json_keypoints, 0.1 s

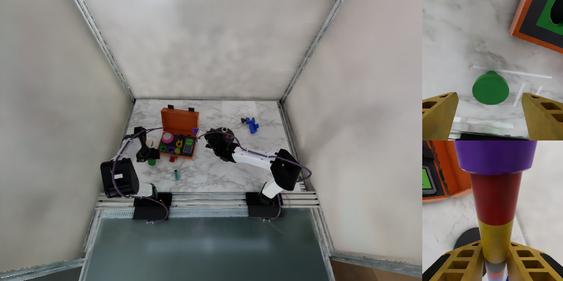R 332 -6 179, 84 23 -48, 54 -37 76, 21. L 220 346 59, 3 1 -100, 16 -99 0, 67. Camera -172 13 969, 50 -2 -87, -1 -100 2
{"right": {"points": [230.2, -33.8, 236.5, 320.5, 1.5, 162.9, 342.6, -14.0, 194.2]}, "left": {"points": [216.1, 345.3, 179.2, 226.6, 303.0, 59.2, 213.0, 389.1, 59.3]}}

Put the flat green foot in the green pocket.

{"right": {"points": [230.2, -33.8, 236.6, 326.2, -2.4, 171.1, 336.9, -9.9, 186.2]}, "left": {"points": [212.9, 345.1, 163.2, 222.8, 301.5, 43.4, 209.5, 388.8, 43.1]}}
